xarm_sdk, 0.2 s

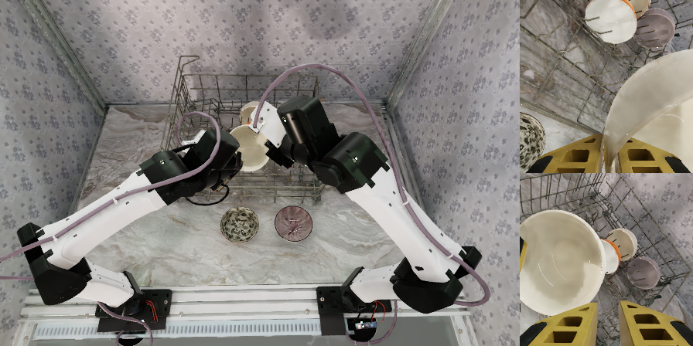R 290 -85 380, 72 36 -59, 66 -61 44, 14. L 283 16 276, 62 -31 -72, 39 -68 63, 6. Camera -119 -48 902, 51 0 -86, -2 -100 -1
right.set_servo_cartesian([289.6, -84.9, 380.3, 143.5, -42.4, 74.0])
right.set_gripper_position(130)
left.set_servo_cartesian([282.6, 15.6, 275.9, 138.9, -17.7, 44.5])
left.set_gripper_position(56)

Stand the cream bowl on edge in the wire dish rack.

right.set_servo_cartesian([289.6, -85.0, 380.3, 143.5, -42.4, 74.0])
right.set_gripper_position(125)
left.set_servo_cartesian([281.7, 15.8, 278.8, 138.3, -17.7, 44.5])
left.set_gripper_position(0)
